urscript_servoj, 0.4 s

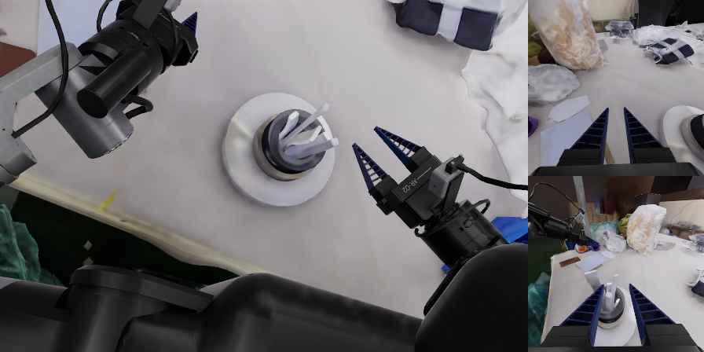R joints -2 -66 19 -145 -46 23 -84, 338 -57 283, 58 77 -25, 80 -59 3, 48. L joints 4 62 -3 -128 29 36 58, 458 278 221, 87 -24 -44, -27 -96 0, 30. Camera 93 230 849, 22 -23 -95, 27 -92 29
servoj([-0.0361, -1.1454, 0.3392, -2.5367, -0.7980, 0.3974, -1.4613]) # right
rq_move(137) # right
servoj([0.0762, 1.0850, -0.0539, -2.2406, 0.5074, 0.6265, 1.0037]) # left
rq_move(181) # left

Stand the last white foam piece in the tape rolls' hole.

servoj([-0.1105, -1.2472, 0.2399, -2.5127, -0.8934, 0.5128, -1.3305]) # right
rq_move(135) # right
rq_move(180) # left
